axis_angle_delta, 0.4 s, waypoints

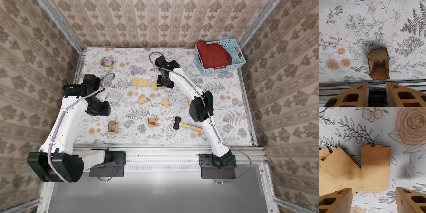R 453 -7 30, 12 9 -99, -9 -99 -10, 43. L 226 303 158, -1 -1 -100, 0 -100 1, 19. Camera 23 21 850, 33 0 -94, 2 -100 1

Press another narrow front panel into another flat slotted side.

right position: 0.6 -0.1 -1.7; rotation: -0.15 -0.20 -0.97 1.3; gripper: 4.4
left position: 0.0 0.0 0.0; gripper: 1.9
